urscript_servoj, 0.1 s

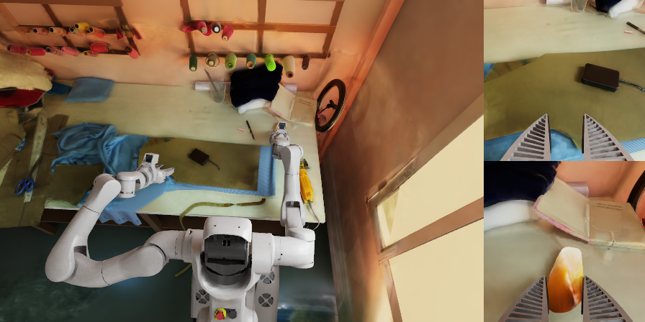R joints -22 -5 -3 -104 44 -79 -44, 727 -210 48, 76 -6 -64, -8 -100 0, 50. L joints 111 68 -76 -136 -119 63 34, 420 345 120, 63 -12 -76, -19 -98 0, 47. Camera -188 -49 1220, 52 3 -85, 6 -100 0
servoj([-0.3846, -0.0809, -0.0567, -1.8125, 0.7668, -1.3736, -0.7667]) # right
rq_move(148) # right
servoj([1.9329, 1.1898, -1.3278, -2.3811, -2.0788, 1.0988, 0.5940]) # left
rq_move(154) # left

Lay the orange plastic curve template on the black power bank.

servoj([-0.3747, -0.1587, -0.0943, -1.8300, 0.8942, -1.3865, -0.7643]) # right
rq_move(170) # right
rq_move(151) # left
